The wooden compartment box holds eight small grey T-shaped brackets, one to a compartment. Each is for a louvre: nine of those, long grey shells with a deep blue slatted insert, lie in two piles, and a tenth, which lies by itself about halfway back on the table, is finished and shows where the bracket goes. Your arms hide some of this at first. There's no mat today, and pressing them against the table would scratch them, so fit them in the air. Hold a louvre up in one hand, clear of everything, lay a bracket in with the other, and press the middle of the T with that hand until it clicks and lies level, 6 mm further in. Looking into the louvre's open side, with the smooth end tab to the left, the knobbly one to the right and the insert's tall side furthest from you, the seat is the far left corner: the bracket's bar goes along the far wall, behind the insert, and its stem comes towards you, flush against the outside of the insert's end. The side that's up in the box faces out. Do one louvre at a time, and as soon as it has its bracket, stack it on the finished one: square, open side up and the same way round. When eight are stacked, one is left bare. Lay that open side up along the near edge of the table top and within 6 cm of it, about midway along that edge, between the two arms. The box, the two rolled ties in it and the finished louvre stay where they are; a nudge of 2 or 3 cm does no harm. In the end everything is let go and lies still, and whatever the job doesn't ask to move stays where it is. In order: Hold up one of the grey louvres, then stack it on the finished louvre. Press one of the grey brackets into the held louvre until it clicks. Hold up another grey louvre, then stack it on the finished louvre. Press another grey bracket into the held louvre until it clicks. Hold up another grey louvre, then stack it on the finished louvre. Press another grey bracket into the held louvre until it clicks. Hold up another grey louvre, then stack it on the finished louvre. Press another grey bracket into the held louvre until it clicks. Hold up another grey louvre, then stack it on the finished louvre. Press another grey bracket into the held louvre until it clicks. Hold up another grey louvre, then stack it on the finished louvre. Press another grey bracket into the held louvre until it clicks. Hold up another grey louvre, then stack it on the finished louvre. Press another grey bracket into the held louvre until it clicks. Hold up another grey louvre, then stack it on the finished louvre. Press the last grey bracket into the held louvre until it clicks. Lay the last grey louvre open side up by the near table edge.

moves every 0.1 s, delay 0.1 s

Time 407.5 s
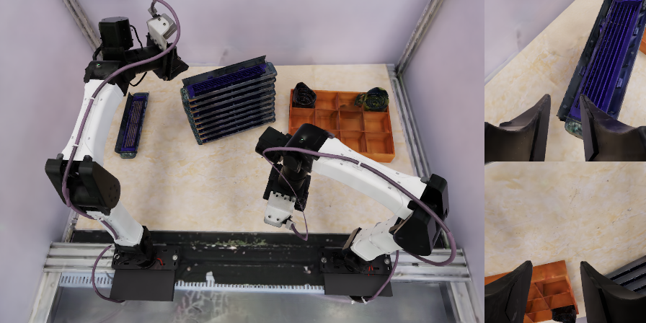C561 R518696334487599491406491532050 L447657416565539565569506428030

L452522504485482501500
L452524504486482500500
L452526505486482500500
L453532506485482499500
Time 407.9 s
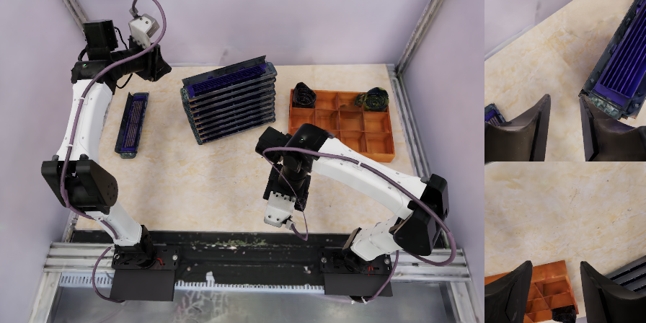C561 R518696334487599491406491532050 L436660418555544571578502438030

L454538506484483499500
L454544507484483498500
L466543505485488498500
L467552506484488497500
